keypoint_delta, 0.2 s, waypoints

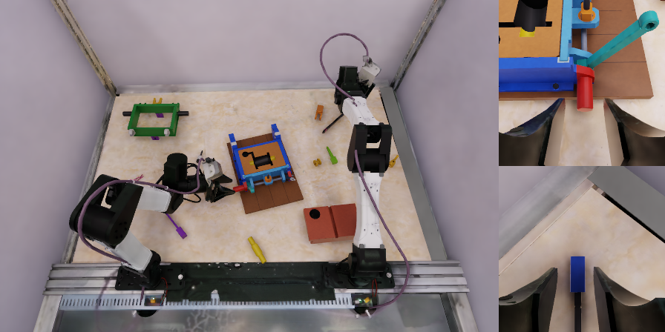R 398 900 819, 64 45 62, 69 2 -73, 36. L -89 886 431, 93 27 24, 25 -1 -97, 39. Camera 945, -3 87 49, 100 3 0

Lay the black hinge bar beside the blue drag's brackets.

R504520502496504502503502496 L500501499501498496498499505
